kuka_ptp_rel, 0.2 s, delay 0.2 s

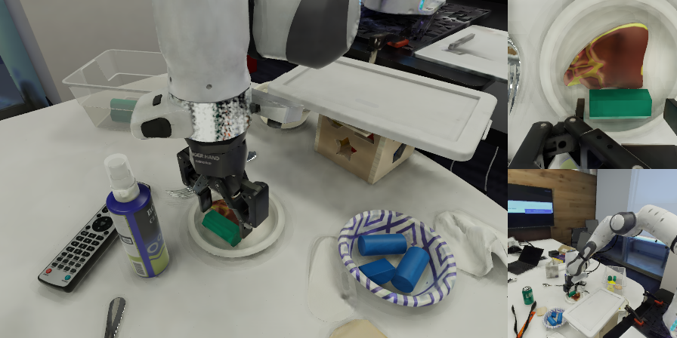R joints 1 66 12 -84 -20 147 14, 661 153 36, -1 2 -100, -15 99 2, 77. Camera 844 420 405, -51 -57 -65, -74 67 0

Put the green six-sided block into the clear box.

PTP_REL {A1 0.04, A2 0.26, A3 -0.07, A4 0.08, A5 -0.04, A6 0.19, A7 0.04}
GRIP(76.0)
